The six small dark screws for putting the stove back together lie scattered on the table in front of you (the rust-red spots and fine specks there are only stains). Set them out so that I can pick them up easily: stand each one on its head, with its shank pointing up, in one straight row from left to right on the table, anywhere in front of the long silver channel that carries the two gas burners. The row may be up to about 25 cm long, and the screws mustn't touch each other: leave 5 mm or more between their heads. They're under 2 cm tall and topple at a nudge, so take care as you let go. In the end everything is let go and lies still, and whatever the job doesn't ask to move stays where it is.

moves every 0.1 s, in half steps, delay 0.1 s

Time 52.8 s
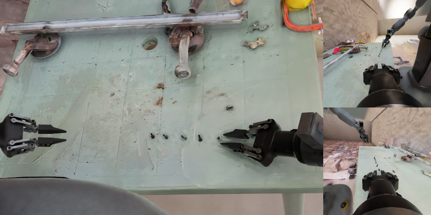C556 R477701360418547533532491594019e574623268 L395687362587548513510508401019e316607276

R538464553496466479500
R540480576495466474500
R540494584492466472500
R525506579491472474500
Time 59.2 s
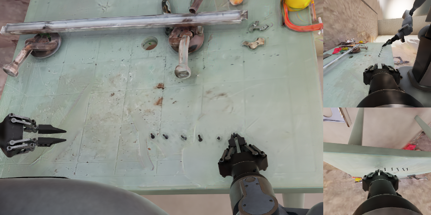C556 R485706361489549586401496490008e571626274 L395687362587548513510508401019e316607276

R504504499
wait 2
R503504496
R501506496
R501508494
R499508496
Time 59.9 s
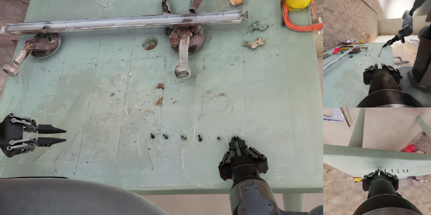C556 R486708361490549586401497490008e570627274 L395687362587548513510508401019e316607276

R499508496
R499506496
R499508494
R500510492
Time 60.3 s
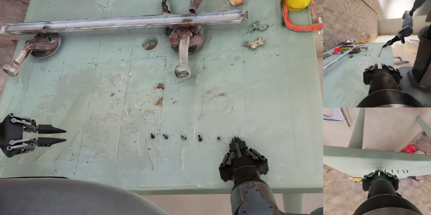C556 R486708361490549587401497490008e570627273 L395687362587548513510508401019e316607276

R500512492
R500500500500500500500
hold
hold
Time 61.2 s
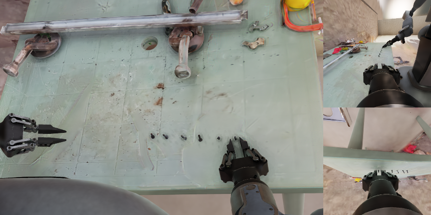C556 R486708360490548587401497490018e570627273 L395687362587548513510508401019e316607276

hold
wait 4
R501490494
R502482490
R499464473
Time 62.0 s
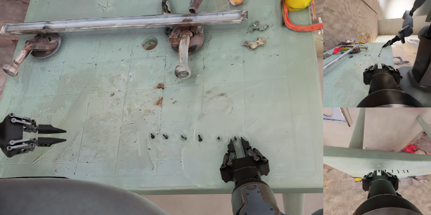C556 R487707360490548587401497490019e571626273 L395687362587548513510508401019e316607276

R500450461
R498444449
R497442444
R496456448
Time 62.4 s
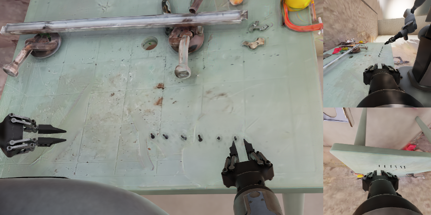C556 R488698353491548587400497491019e575622270 L395687362587548513510508401019e316607276

R497468456
R497484475
R496494489
R496498497
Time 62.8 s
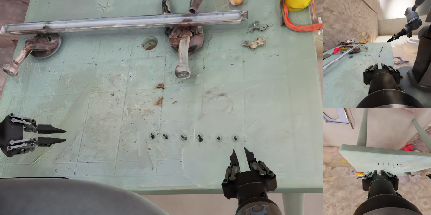C556 R488693346490548587401497490019e577618267 L395687362587548513510508401019e316607276

hold
hold
hold
hold
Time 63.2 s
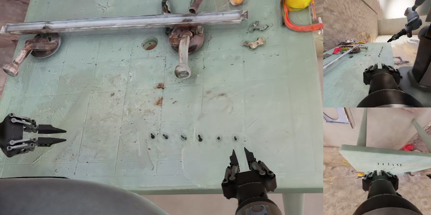C556 R488692346490548587401497490019e577618267 L395687362587548513510508401019e316607276

hold
hold
hold
hold
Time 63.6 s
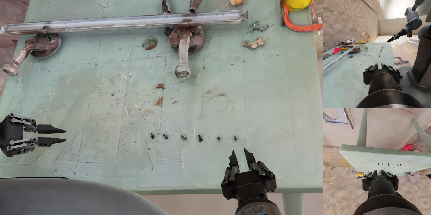C556 R488692346490548587401497490019e577618267 L395687362587548513510508401019e316607276

hold
hold
hold
hold
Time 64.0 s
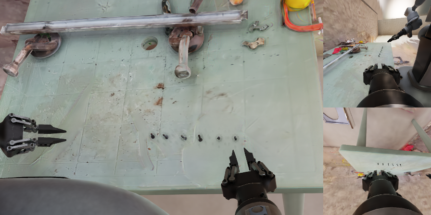C556 R488692346490548587401497490019e577618267 L395687362587548513510508401019e316607276

done
